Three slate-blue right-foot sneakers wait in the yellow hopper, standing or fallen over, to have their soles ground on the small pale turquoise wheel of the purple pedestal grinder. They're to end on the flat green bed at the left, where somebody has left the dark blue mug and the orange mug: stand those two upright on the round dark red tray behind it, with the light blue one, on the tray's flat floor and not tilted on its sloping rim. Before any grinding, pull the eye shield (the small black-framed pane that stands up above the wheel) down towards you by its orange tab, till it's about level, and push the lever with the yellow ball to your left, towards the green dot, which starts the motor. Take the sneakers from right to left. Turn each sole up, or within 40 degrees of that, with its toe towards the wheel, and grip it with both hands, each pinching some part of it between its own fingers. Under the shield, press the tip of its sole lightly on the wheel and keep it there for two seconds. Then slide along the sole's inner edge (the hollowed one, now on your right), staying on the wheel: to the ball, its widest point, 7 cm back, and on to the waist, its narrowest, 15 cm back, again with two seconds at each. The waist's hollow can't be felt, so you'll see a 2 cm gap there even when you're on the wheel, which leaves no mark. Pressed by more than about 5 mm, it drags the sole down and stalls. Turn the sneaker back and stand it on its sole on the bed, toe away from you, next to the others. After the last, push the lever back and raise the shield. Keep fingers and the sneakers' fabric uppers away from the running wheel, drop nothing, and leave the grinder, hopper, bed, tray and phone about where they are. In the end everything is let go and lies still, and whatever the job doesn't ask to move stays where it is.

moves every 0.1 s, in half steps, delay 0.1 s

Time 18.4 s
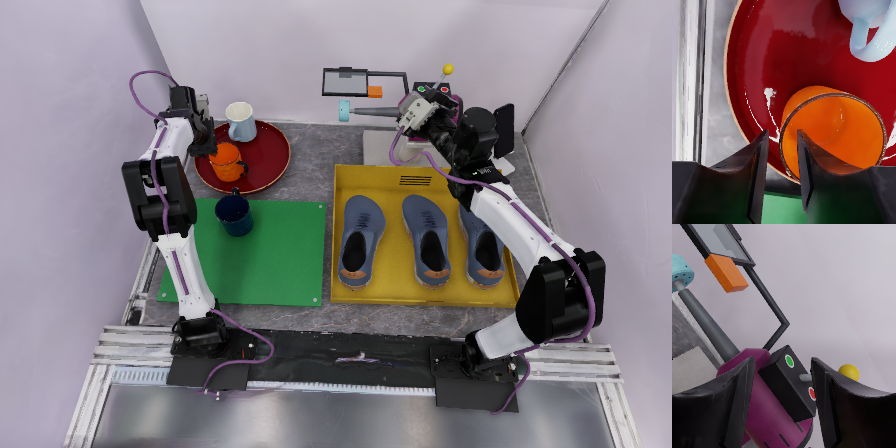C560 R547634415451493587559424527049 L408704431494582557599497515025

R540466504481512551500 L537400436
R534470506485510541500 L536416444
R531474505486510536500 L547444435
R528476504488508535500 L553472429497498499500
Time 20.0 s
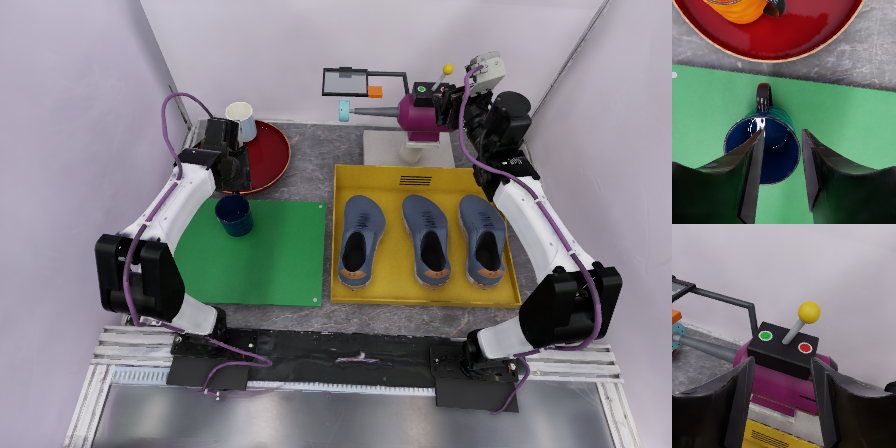C560 R562631415473496596596490527049 L440687390495579561599498510033

R513492518493506520500 L517514474505492501500
R514496520493506520500 L516522468503492501500
R516496523494506517500 L518516471503494501500
R517498525495506515500 L514506480504494500500
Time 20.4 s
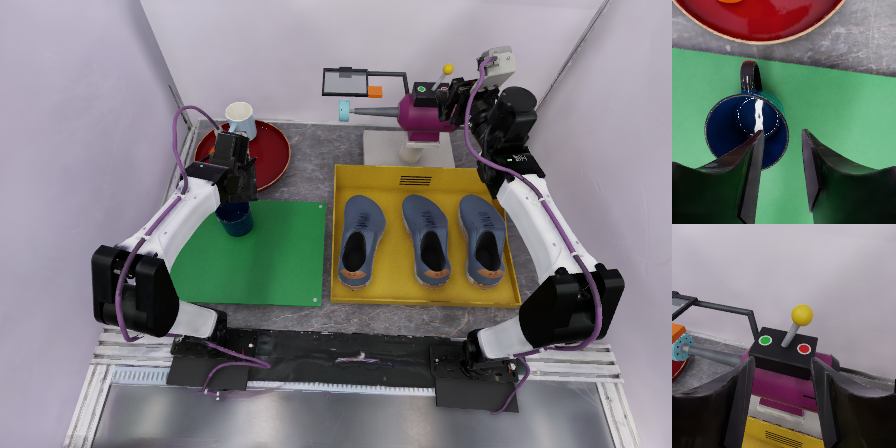C560 R563629415475497597597500525049 L443691384495579561599498511033

R514500524495504512500 L510504485507494500500
R512500523497504511500 L506504487505494501500
R511500522498504508500 L504502491504494500500
R513498525495504515500 L499498498503494501500
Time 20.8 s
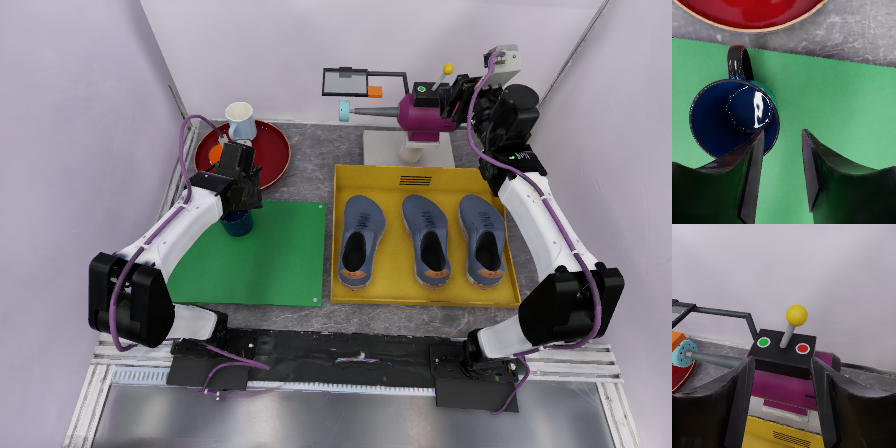C560 R564629416476498597597507524049 L446692381495578563599497511033

R516498530493506520500 L497496502503494501500
R518496534490508527500 L496498500
R517500532490508522500 L496498500
R514502527493506516500 L496498500
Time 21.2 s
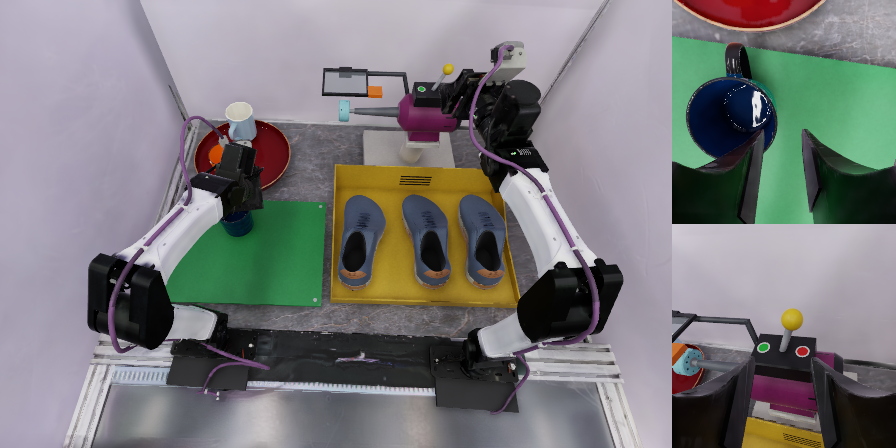C560 R565629417479499598596517521049 L446692381495578563599497512033

R511504522496504509500 L496498500
R508504518
R508502518
R508502518
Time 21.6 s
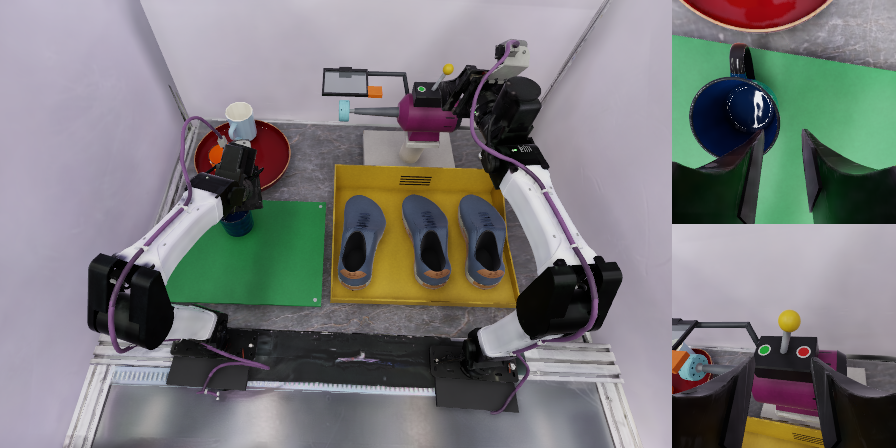C560 R565629418480500598595522520049 L445692381493577563599497514033

R509502515
R506498510
R503494505
R500490500
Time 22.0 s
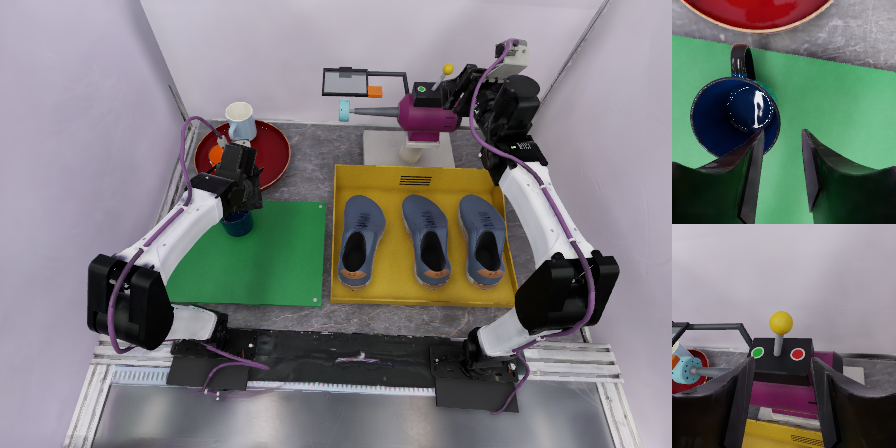C560 R566630420481501598596523518049 L445692381493577564599498514033

R500494500
hold
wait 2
R491506524498498497500 L498516504
R485512546 L494532506
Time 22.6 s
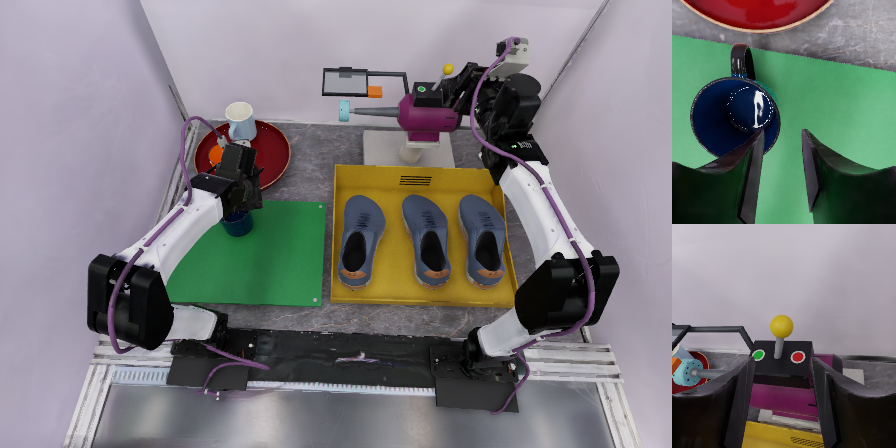C560 R566629420481500598596523518049 L445692381493577564599498514033

R485512546 L494532506
R483518545495498496500 L497534511
R483512538497498495500 L498530515
R483496538 L496536516
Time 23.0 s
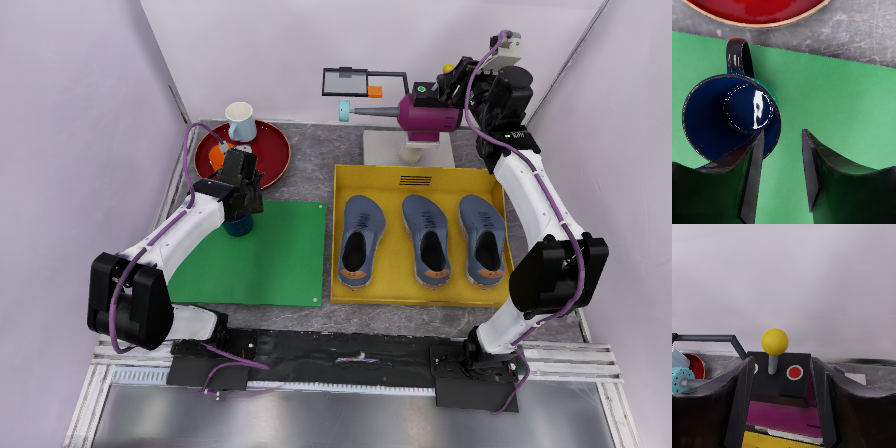C560 R566632428481502598596523518049 L445696381493577564599497514033

R485500525 L495532512
R483510519 L495528512
R484512516495498496500 L498522513
R482508517497498495500 L497522511
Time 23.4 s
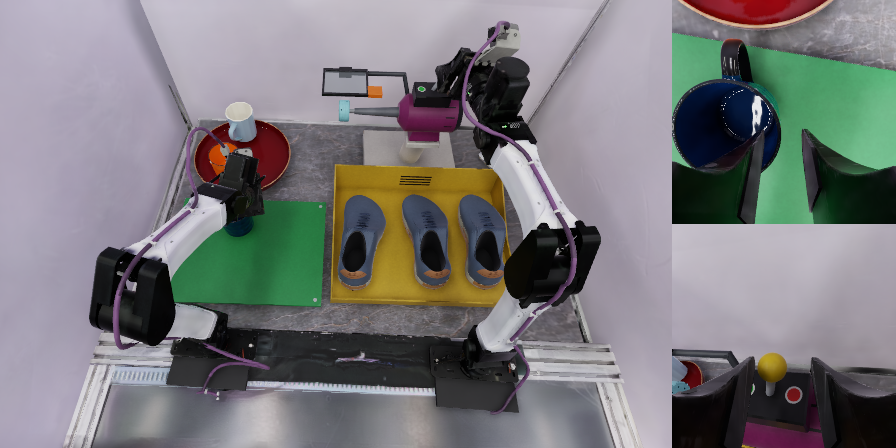C560 R565630433481500598596523518049 L445700382493576564599497514033

R482508517497498495500 L498526508
R481512516495498496500 L498526508
R482514517495498496500 L497526506
R483512515495498496500 L497524506
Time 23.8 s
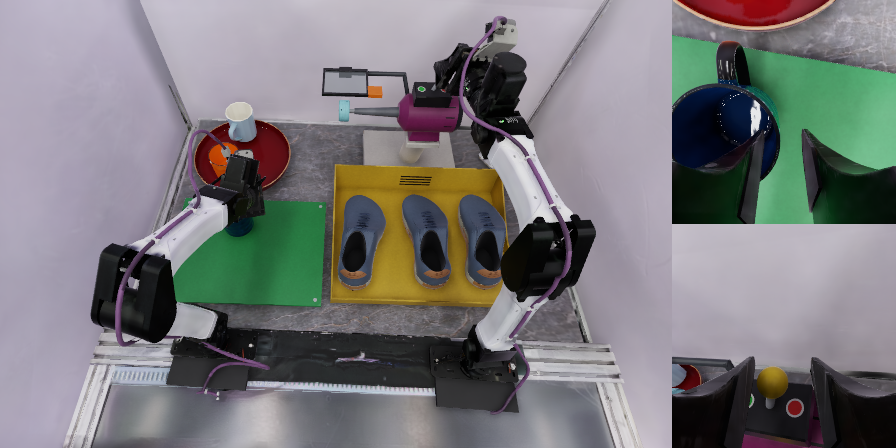C560 R565630436482500598596523518049 L445702383493576564599497514033

R485512509495498496500 L497518506
R485512502495498496500 L499514505
R486510499497498495500 L498512504
R486510499 L497512502
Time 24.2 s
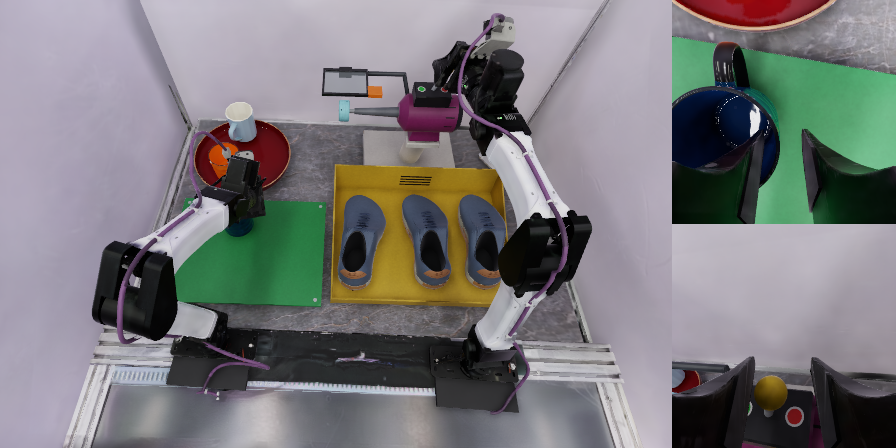C560 R565630438482501598596523518049 L445703383493576565599497514033

R487508498 L497512502
R487508498 L498512501
R493508500 L500508500
R498504501
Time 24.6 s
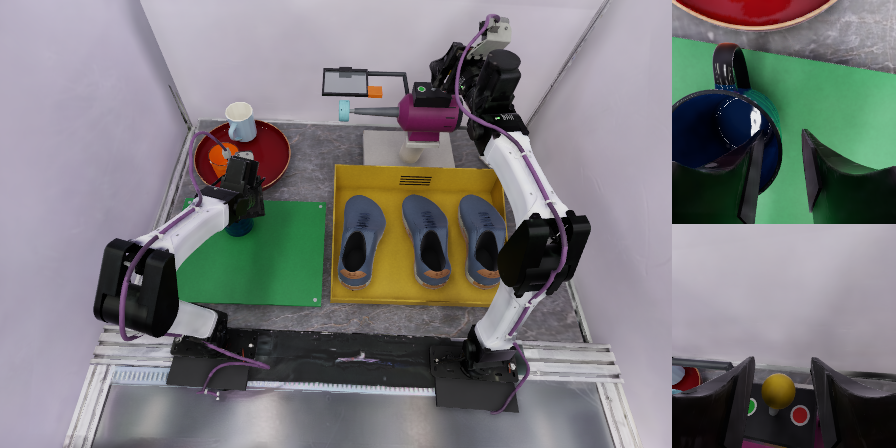C560 R563631437481502598596521519049 L445704383493577564599498514033

hold
hold
hold
hold
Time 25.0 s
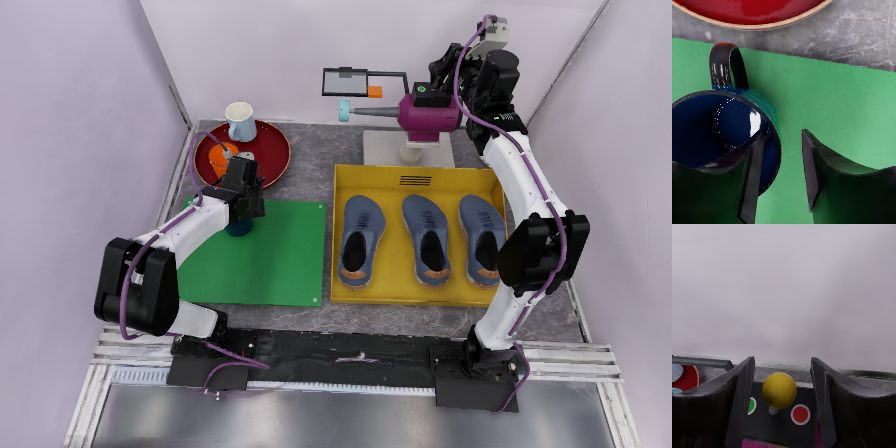C560 R563632438481503598596521518049 L445705383494577563599497513033

hold
R502500499501500502460 L500498500500500500467
R502500499501500502460 L500500500500500500467
R500500500501500502462 L500498500500500500479
R502500499500500500479 L502498496499500498494
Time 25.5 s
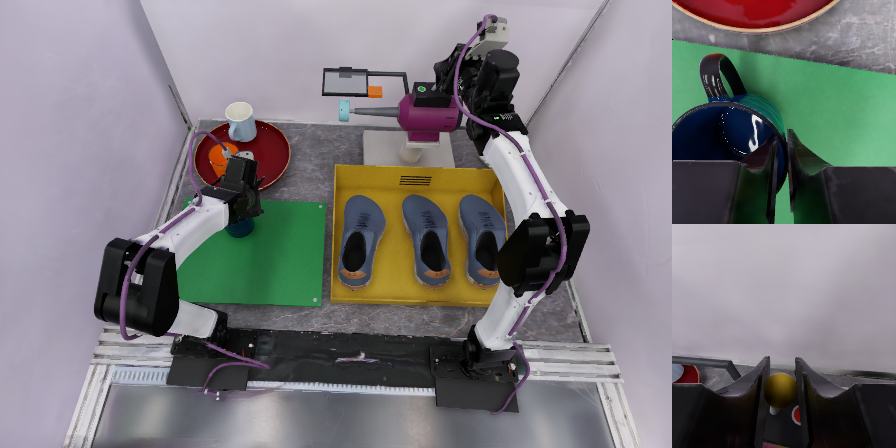C560 R562632437480502598596521519022 L444704384493576564599498513007

R502500499500500500479 L504498495499500498494
R502500499500500500479 L502498496499500498494
R492500498500500488490 L502468496
R485498498498498478490 L502438496
R486498499499500475490 L502432496
R480498498500498465490 L507412519503500501494
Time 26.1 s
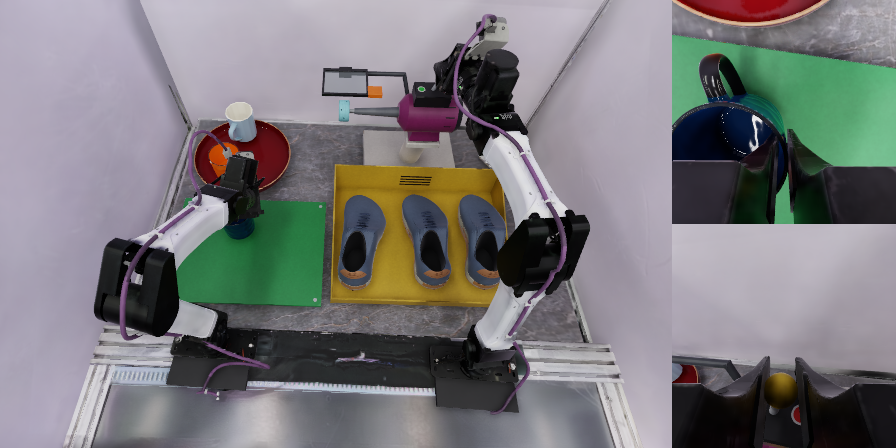C560 R562632437481503598597519518022 L444703383494579562599498512007

R473498497501498458490 L512402540506502499494
R467496496500496453490 L522412564506506499494
R463496496500494453490 L529434580504508500494
R457496495502490457490 L533460583500510500494
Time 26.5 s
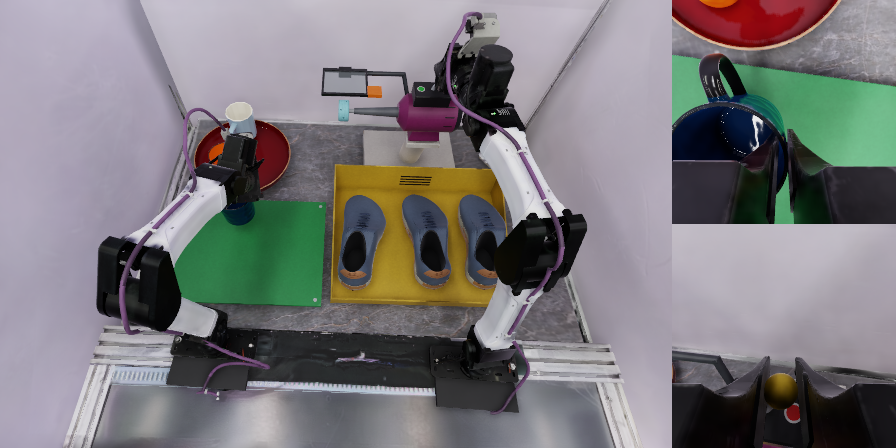C560 R563632438485508599599505514022 L447692389495577563599497511007

R452494494503488459490 L535472582498512501494
R448494494503486459490 L537466585501512502494
R448496494502486457490 L540456590505514501494
R450496495503486466490 L531458568507512500494
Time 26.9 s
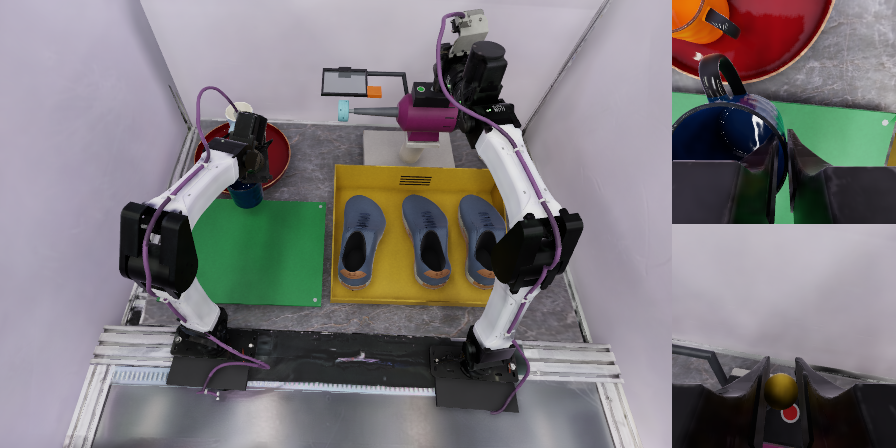C560 R562632438488510599599490514022 L451692402497580560600498508007

R449498493503486466490 L532460565507512500494
R447500492502484464490 L533464567505512501494
R443500494502484460490 L541462585507514500494
R446500495500484465490 L534466568507512500494
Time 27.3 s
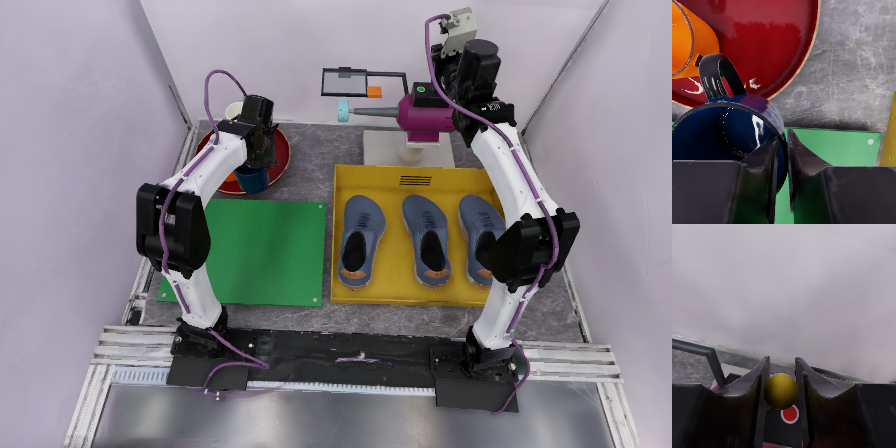C560 R561631437489512599597479514022 L455690412500580560600497503007

R445502493500484465490 L533470564507512500494
R442502492500484465490 L535470563507514500494
R441504491500484461490 L543468584509516499494
R437504491499482459490 L527476593509516499494
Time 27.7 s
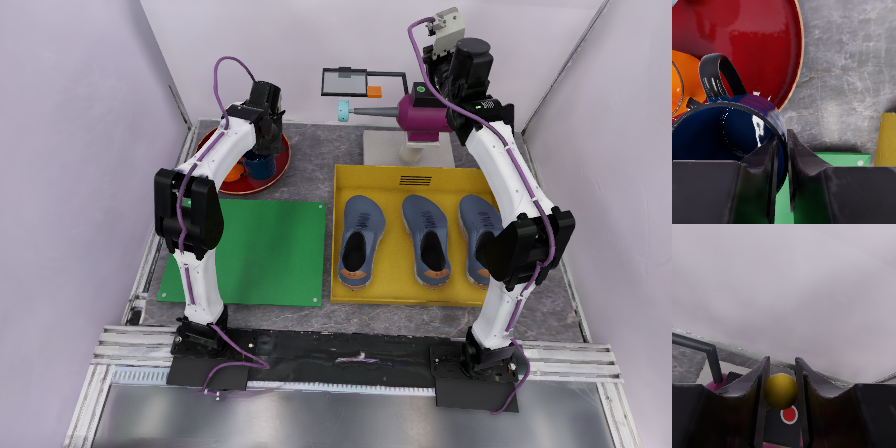C560 R559631438490513599593467514022 L459690423503579561600497499007

R434506490500482456490 L509488590507514500494
R434506490499482459490 L497492574505514501494
R431508490499482454490 L484504559505510501494
R428510489497482451490 L477514544505508501494
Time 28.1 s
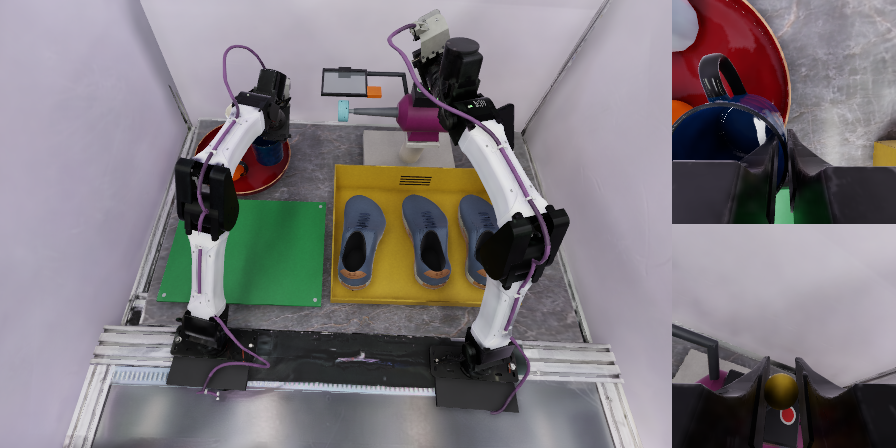C560 R558631438493515599587453514022 L461693437507579561600497493007

R433508489497482460490 L484524528505506501494
R437508488497480472490 L497530523510506501494
R442506488497480483490 L505538520512504500494
R442506488497480488490 L507538517511504498494
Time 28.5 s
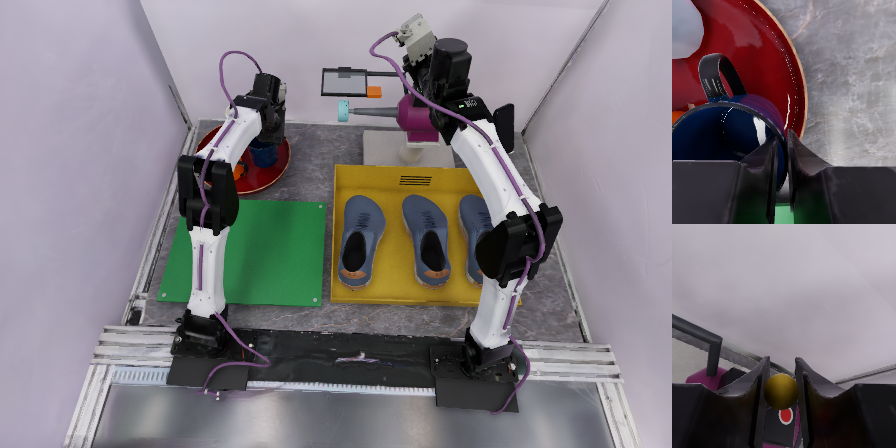C560 R556632438495516599580441513022 L457701439506581559600498492007

R442506488497480488490 L509518523513504499494
R442506488497480488490 L510492529517502497494
R444506489497480490490 L510480529518502499494
R458504492497482495490 L507478524513502499494
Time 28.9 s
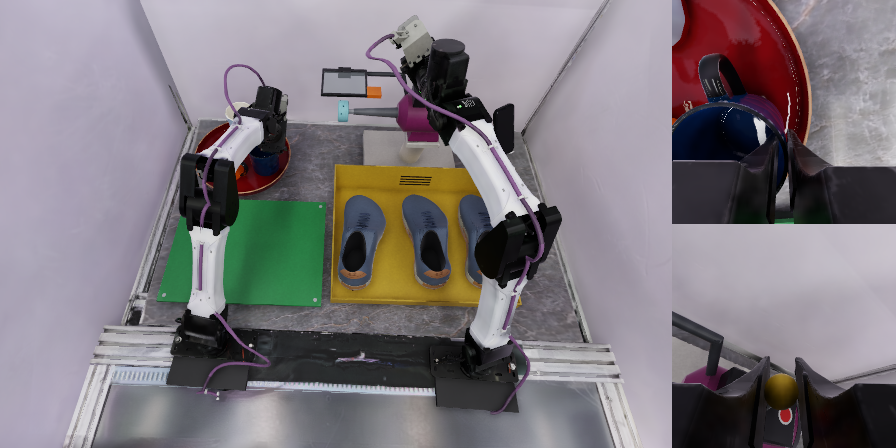C560 R556632437496517598577438514022 L458708438507581559600498491007

R470502497497486499490 L506480518512502500494
R477504497497486499490 L506480515509502499494
R483502499497488499490 L506480515509502499494
R487502501497488499490 L505480513509502499494
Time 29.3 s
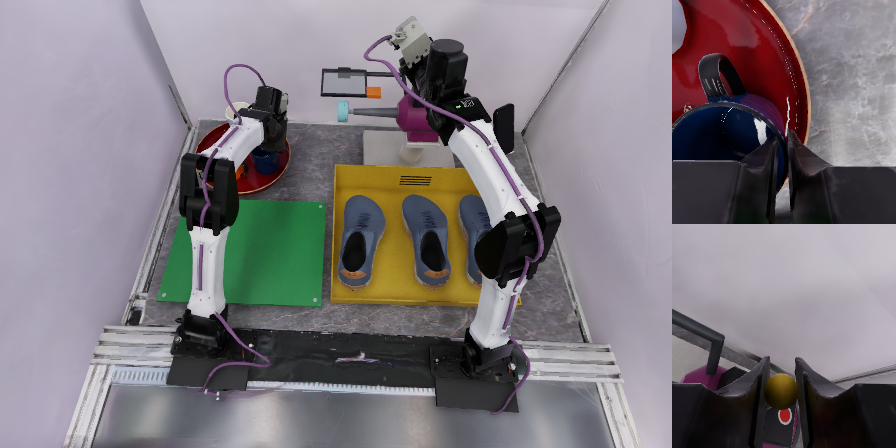C560 R555632437496517598577437514022 L458708439507580560600498491007

R494502501497490499490 L504482511507502500494
R499502503497490499490 L505484509506502499494
R499502503497490499490 L503486505
R497502502497490499490 L504488502
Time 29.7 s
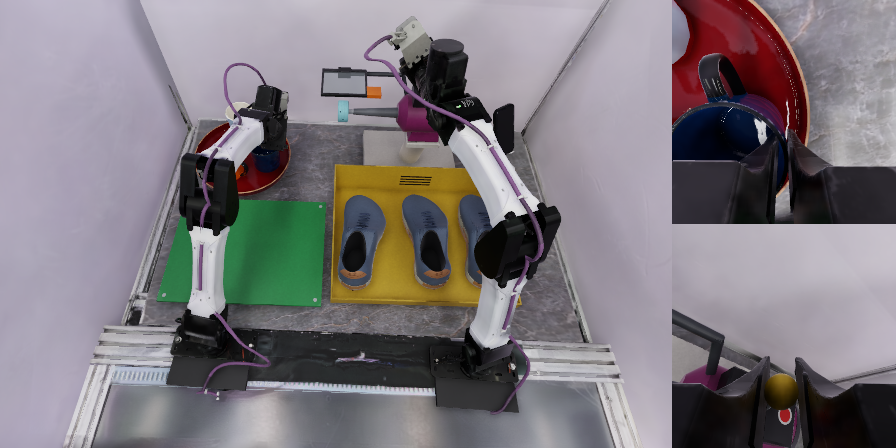C560 R556632437496517598577437514022 L458707441508578562599498490007

R497502502497490499490 L503490501
R497502502497490499490 L503490501
R497502502497490499490 L502490499
R497502502497490499490 L502490499
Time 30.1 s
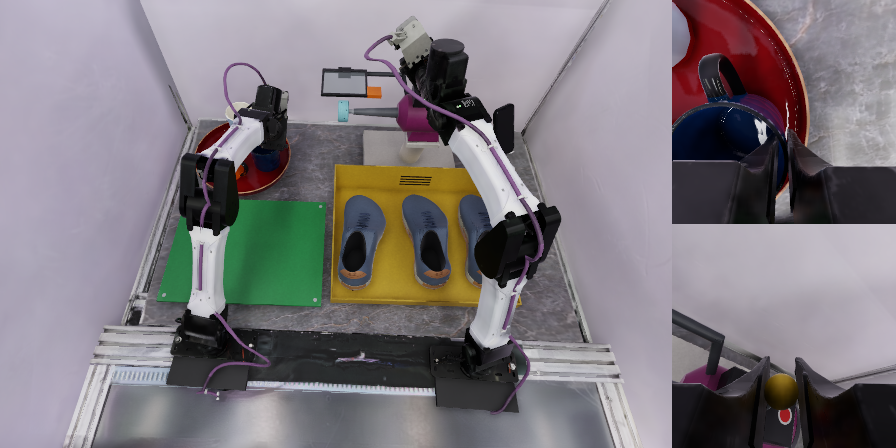C560 R556632437496517598577437515022 L458707441508578562599498490007

R497502502498492501490 L502492499
R498502501498494501490 L502492499
L500492500
L500492500
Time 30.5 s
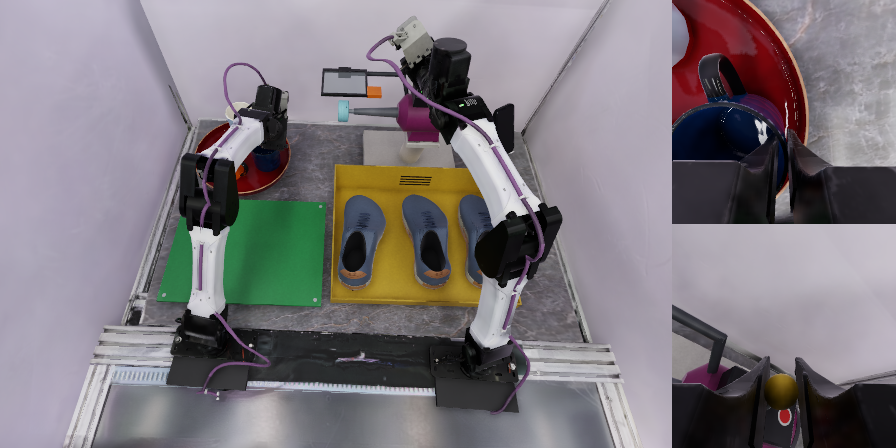C560 R555632438492518598576437518022 L458707441508578562599498490007

L500492500
L500492500
L500492500
L500492500
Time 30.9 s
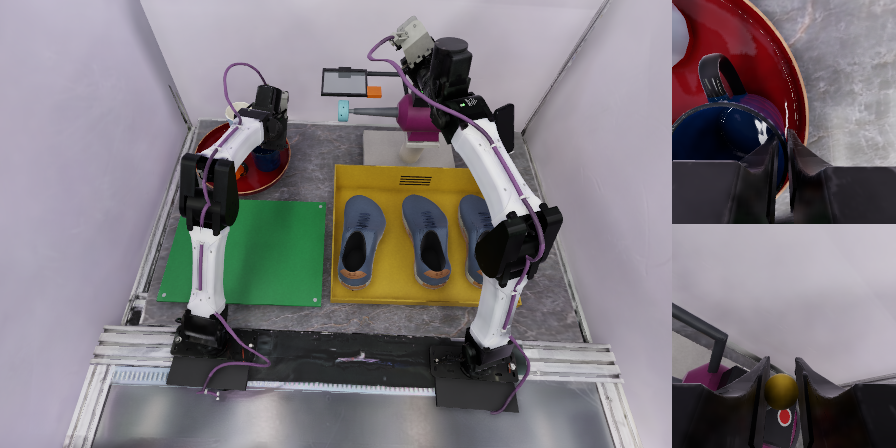C560 R555632438491518598576437519022 L458707441508578562599498490007

L500494500
L500494500
hold
hold
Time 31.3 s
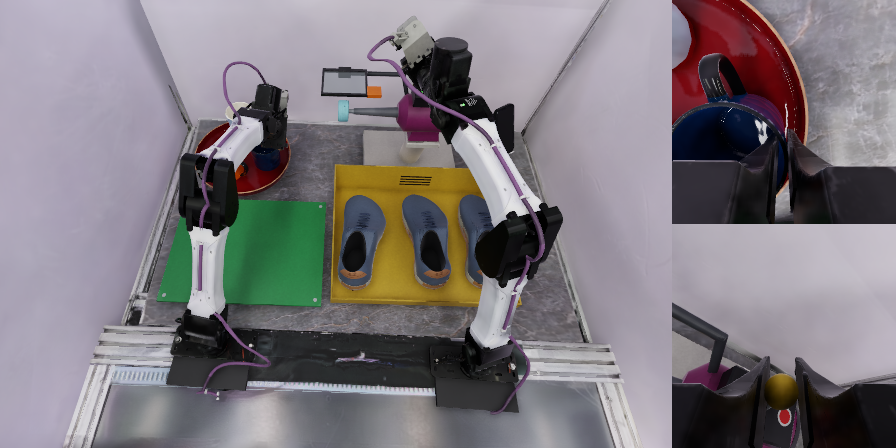C560 R555632438491518598576437519022 L458706441508577563599498490007

hold
hold
hold
hold
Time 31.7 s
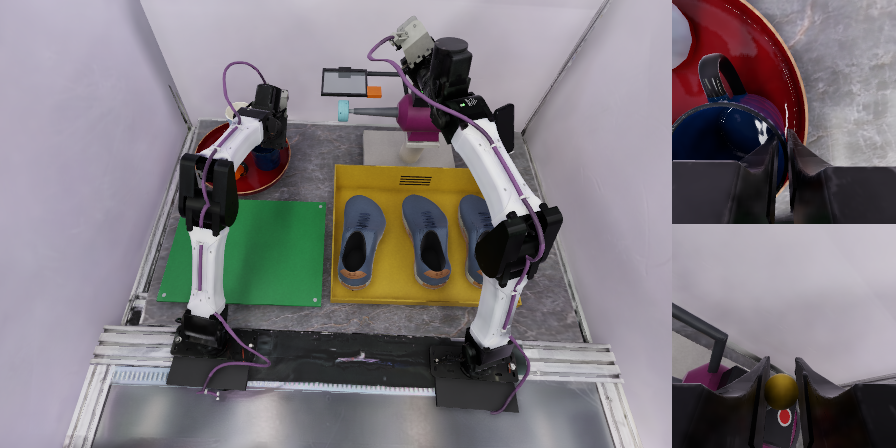C560 R555632438491518598576437519022 L458706441508577563599498490007

hold
hold
hold
hold
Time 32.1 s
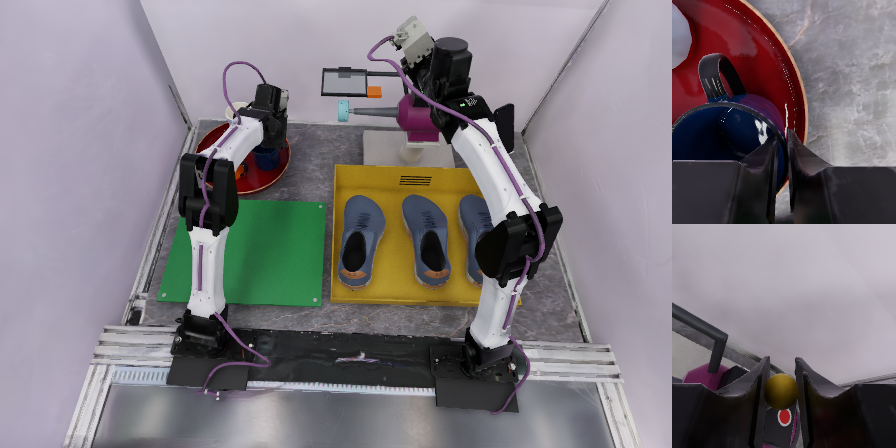C560 R555632438491518598576437519022 L458706441508577563599498490007

hold
hold
hold
hold
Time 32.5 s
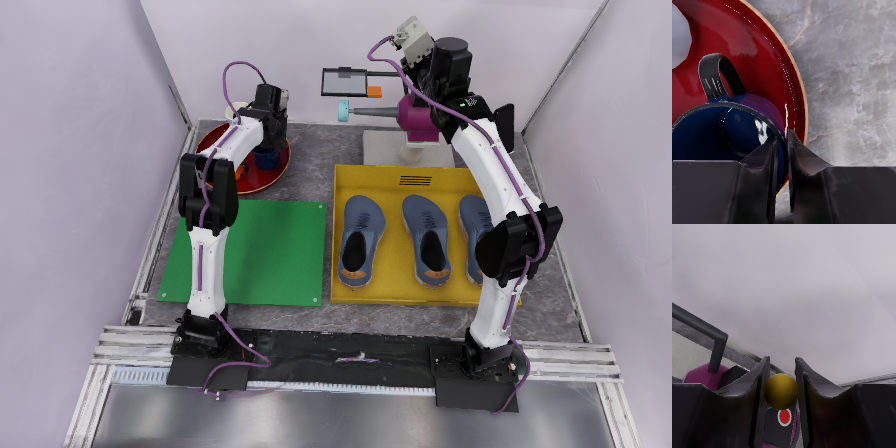C560 R555632438491518598576437519022 L458706441508577563599498490007

hold
hold
hold
hold
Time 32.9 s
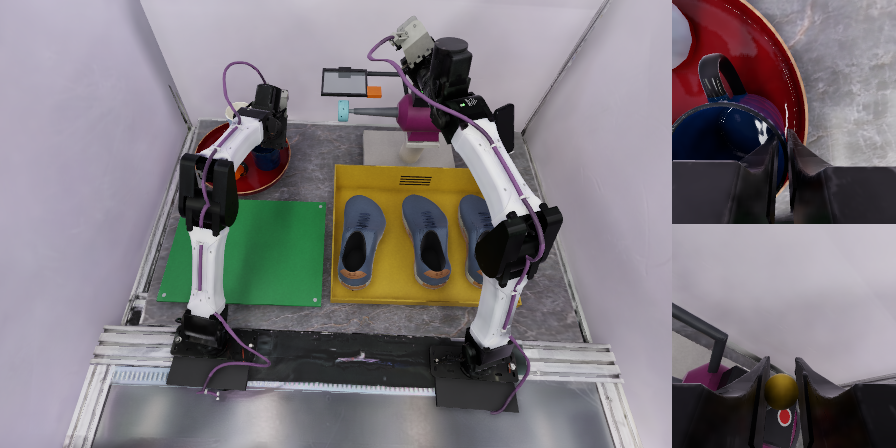C560 R555632438491518598576437519022 L458706441508577563599498490007

hold
hold
hold
hold
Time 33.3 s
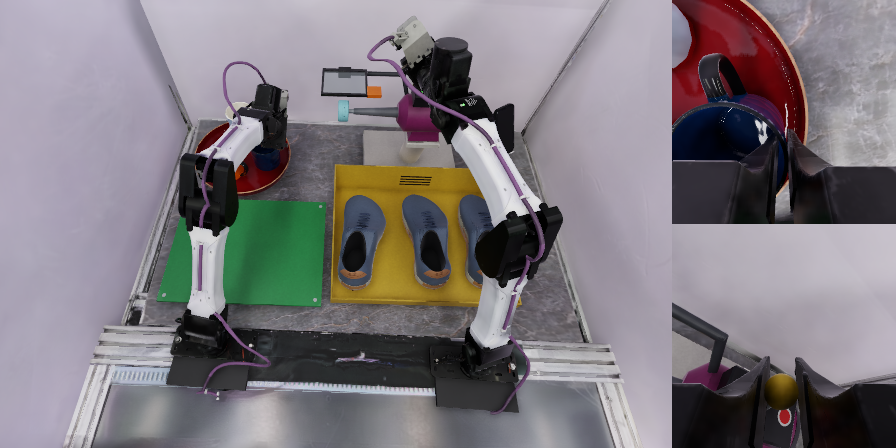C560 R555632438491518598576437519022 L458706441508577563599498490007

hold
hold
hold
hold
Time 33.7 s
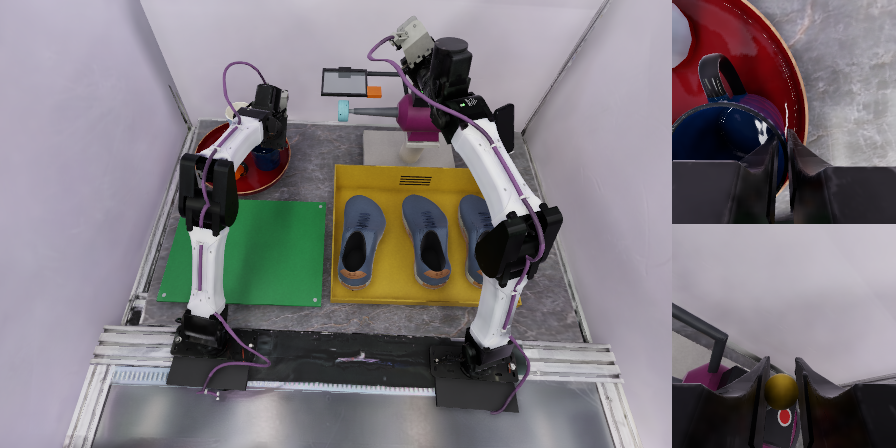C560 R555632438491518598576437519022 L458706441508577563599498490007

hold
R500502500500500500540
R500502500500500500540
R500502500500500500540
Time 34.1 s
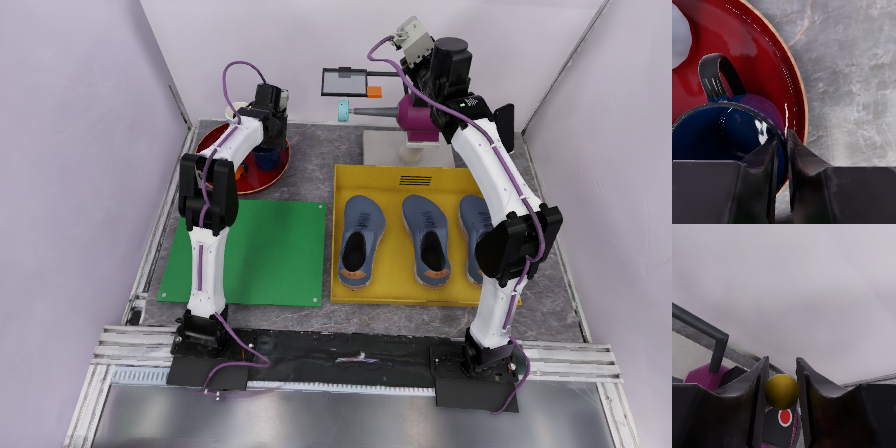C560 R553632437489519598576438520041 L458706441508577563599498490007

R524500505502508499512
R539496507502512499508
R539496507502512499505
R536490506503512498500
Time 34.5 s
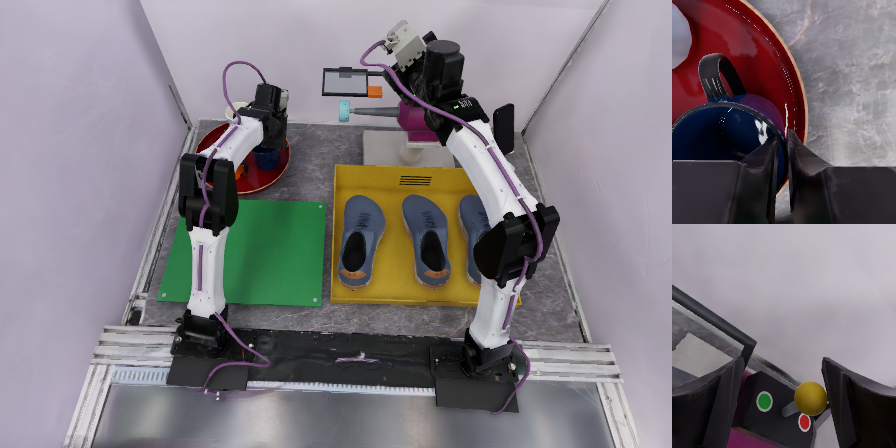C560 R550633437486520597575438524069 L458706441508577563599498490007

R525490504503510498500
R512492500502506499500
R506488475 L500508500
R505484450 L500514500
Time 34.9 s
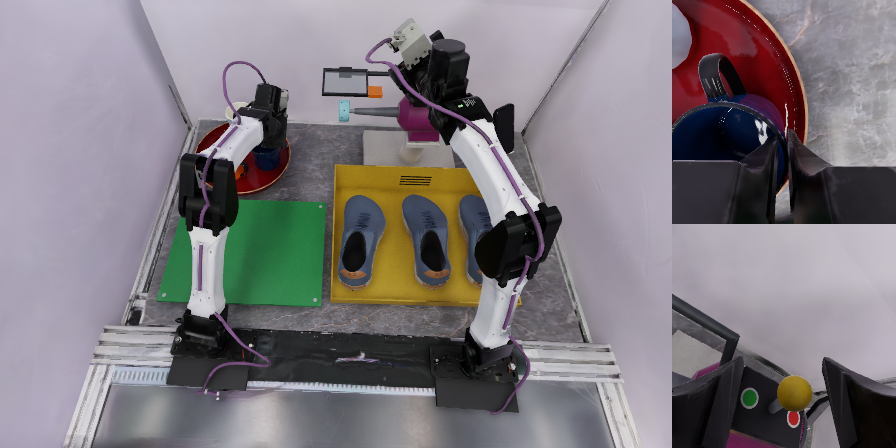C560 R554633437490520598575438521070 L458706441508577563599498490007

R506478427 L500520500
R507456410505500501500 L500526500
R518456405502504503500 L500532500
R526470406497506506500 L499538498
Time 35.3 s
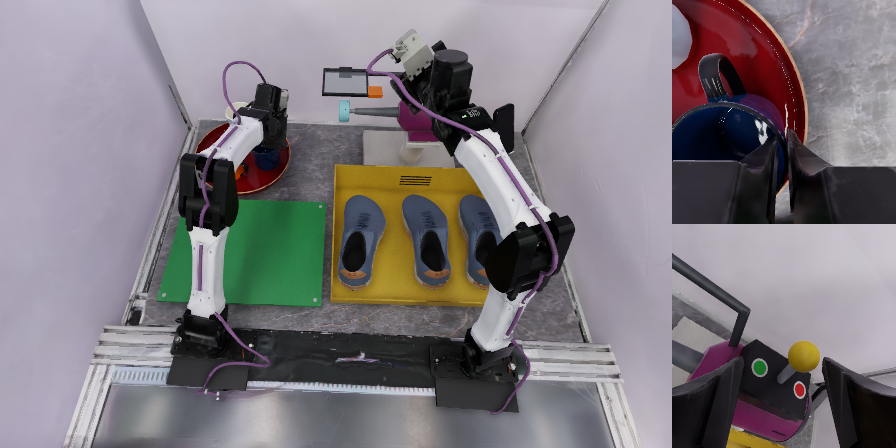C560 R555634429490521597575438521070 L458705441508577563599498490007

R535500414486510511500 L500538496
R542530417474514515500 L499536494
R538542431471514515500 L500530496
R547556435465516516500 L498528497498498501519
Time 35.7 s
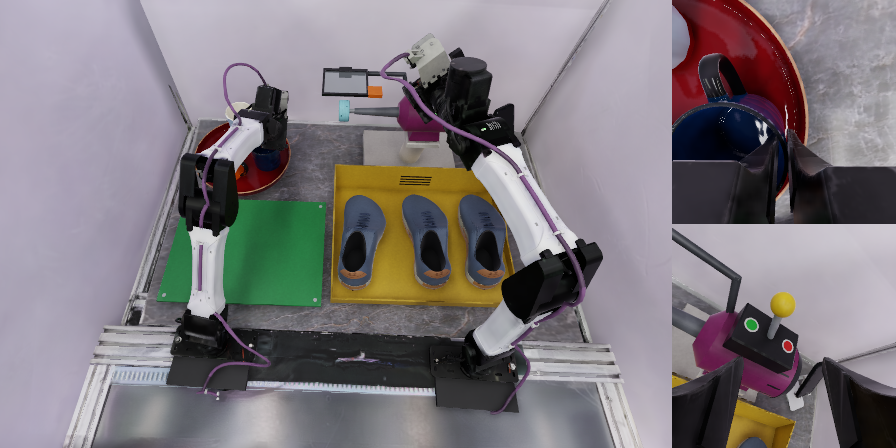C560 R560632417493524597579442520070 L458707441508577564599498490007

R555564435463518515500 L500530496497498502519
R550560440464518514500 L499530494497500502517
R550564435464518517513 L498532489494500501500
R547566435462518518513 L496530489492500502500
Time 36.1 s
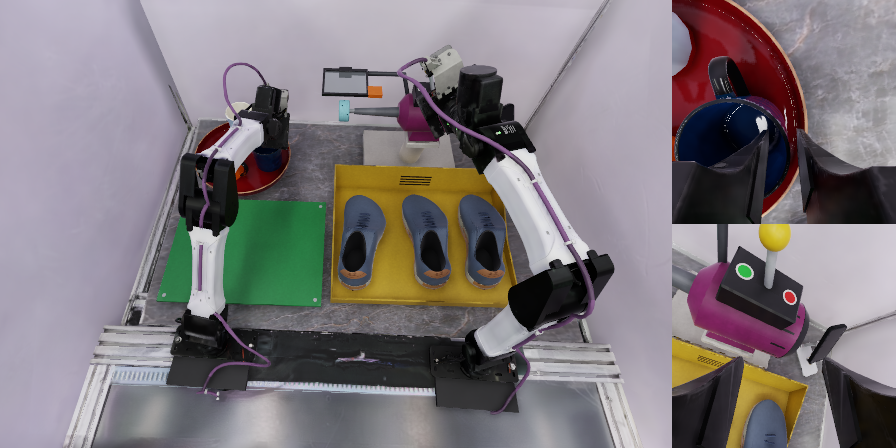C560 R567639410500539592585451521072 L459707442509575565599497490025

R543562440465516516509 L498520492494500501500
R542564438464518517500 L500498496
R541566436462518518500 L500484496
R532560439466514518500 L500478496
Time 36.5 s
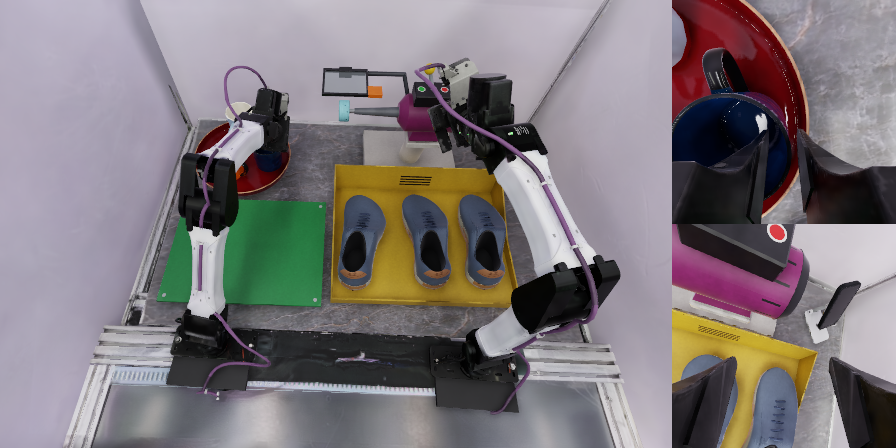C560 R576648403507552585590459517082 L458709441508576564599498490025

R535560433465516519500 L499462498
R533564427463516520500 L500448500
R527552433467514519500 L500450500
R529556427466514520500 L500446493
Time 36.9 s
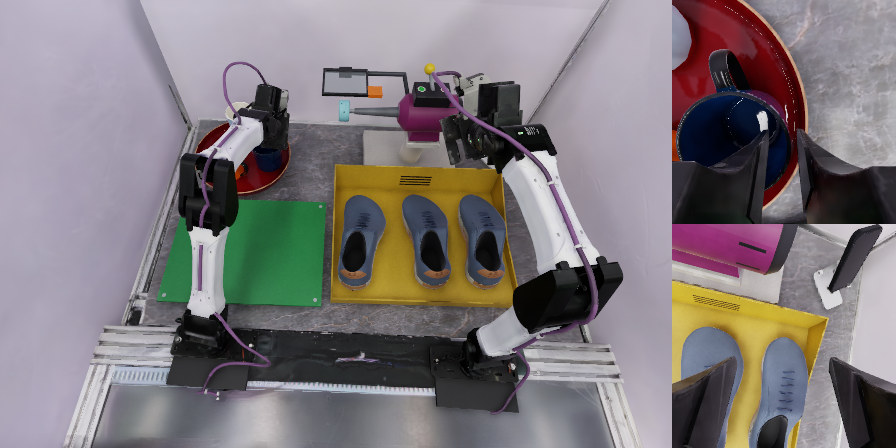C560 R583656396512565575594468513082 L458705442508577564599498490025

R529556423464516521500 L498444485
R523550428467514519500 L498444485
R523552426466516520500 L497428479
R524556423464516521500 L495414473
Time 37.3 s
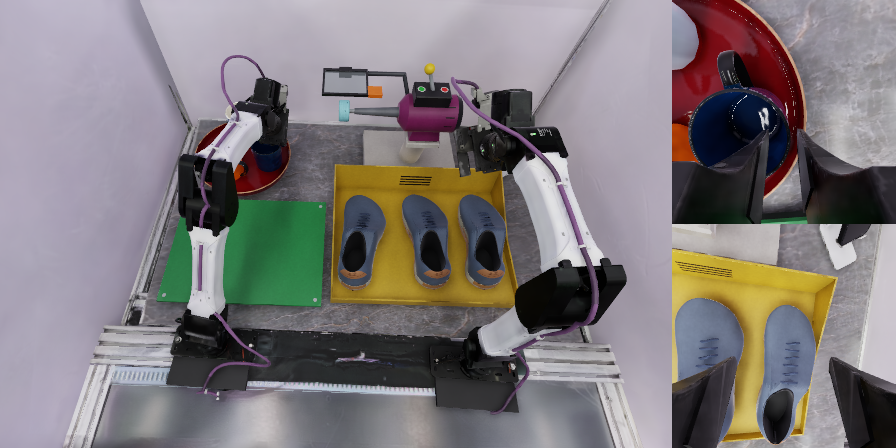C560 R589664388513576564597477507082 L458701441508578562599498490025

R517550430467514519500 L495414473
R522554427463516520500 L496422481
R521556425461518521500 L498438489
R514550434465514519500 L498458492
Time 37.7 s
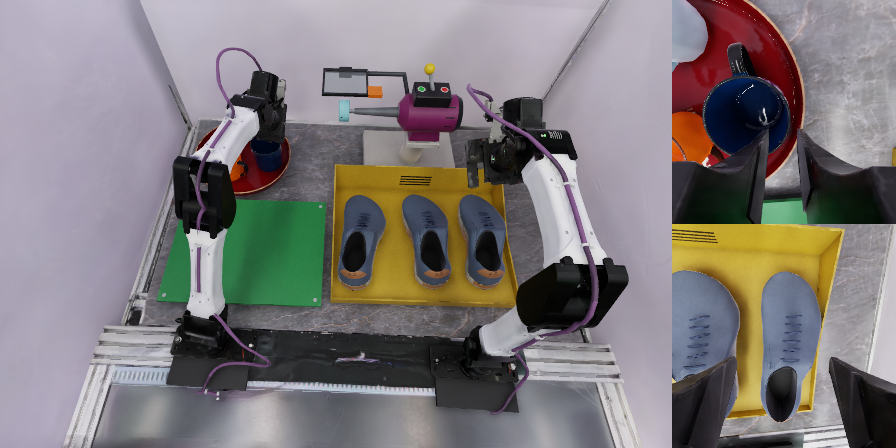C560 R594670381514584552599484500082 L458695438508578562599498490025

R518558432461516521500 L499468494
R511560436461514521500 L500468496
R511560436461514521500 L500468496
R502548445468510517500 L499468498
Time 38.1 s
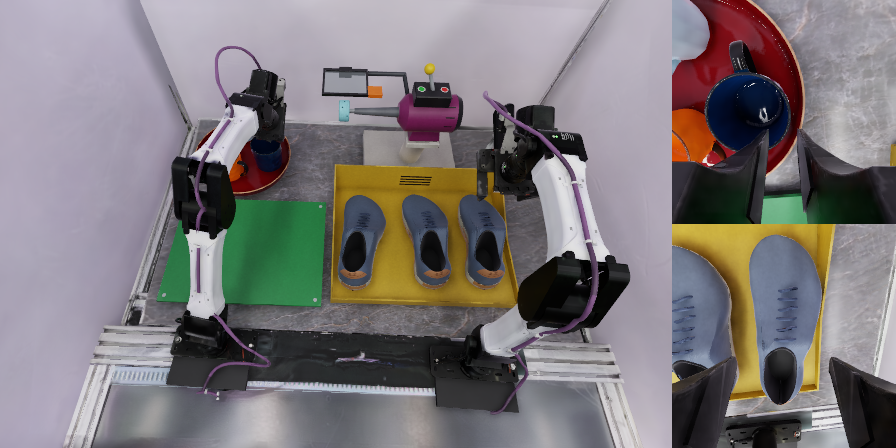C560 R599675373513591540599490491082 L457694438508578562599498490025

R498538450472506516500 L501476497
R494532455474506515500 L499482498
R496532454474506515500 L500492500
R495532456476506514500
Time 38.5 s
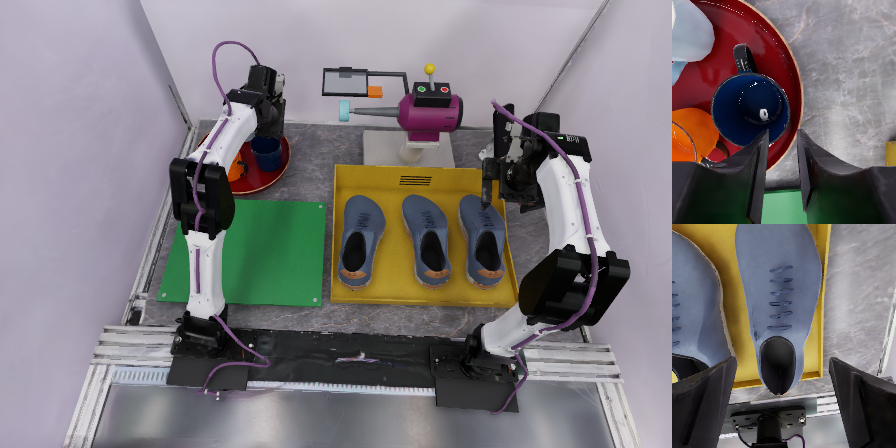C560 R602679369511594532599493487082 L457690437508577563599498490025

R493530457476504514500
R493526460478504513500
R491526461478504513500
R491526461479504512500
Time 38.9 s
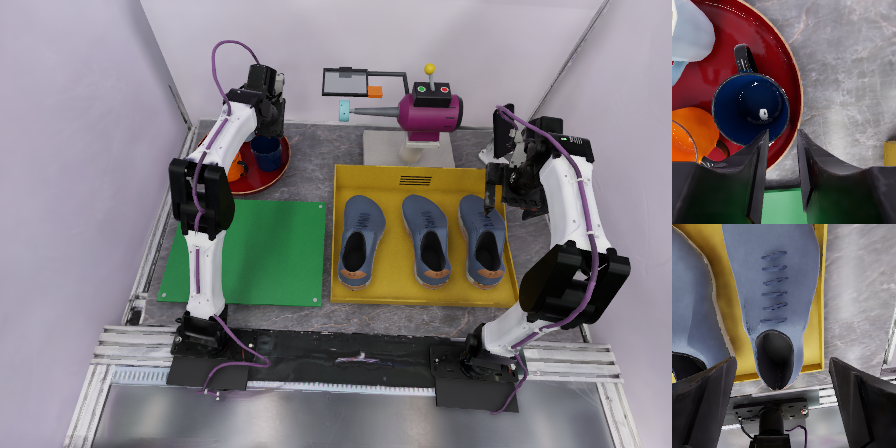C560 R603682366510596526598495484082 L457690437508577563599498490025

R490522464480502514500
R488518468484502512500
R486514473486500511500
R483512475487498510500
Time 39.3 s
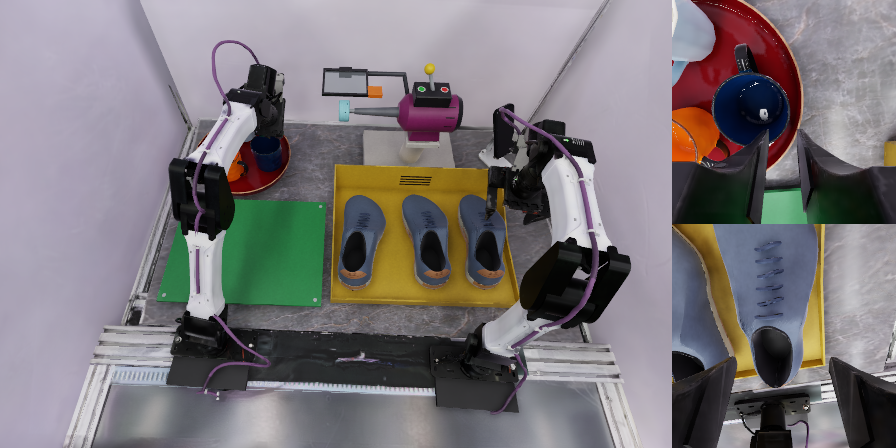C560 R604683364509597523598496481082 L457690437508577563599498490025

R483512475487498510500
R483512475487498510500
R485510479488498507500
R489508486491500505500
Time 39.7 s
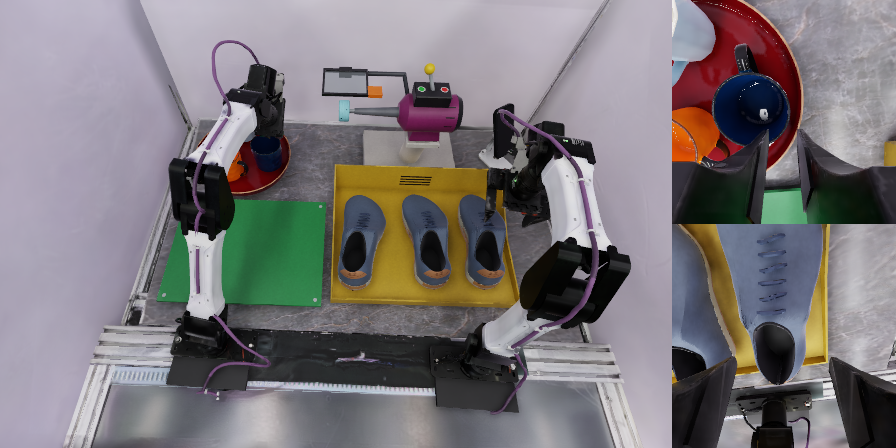C560 R603684363506598521598498482082 L457690437508577563599498490025

R495504491495500503500
R496502498
hold
hold
